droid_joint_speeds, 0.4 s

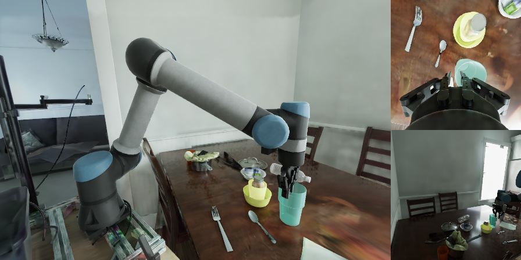R joints -244 -60 91 -121 -89 -144, 521 413 142, -1 2 -100, 17 98 2, 25. Camera 602 -158 475, -63 74 -21, 77 64 -4

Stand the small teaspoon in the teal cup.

[-0.17, -0.19, -0.09, 0.48, 0.19, -0.05, 0.70]
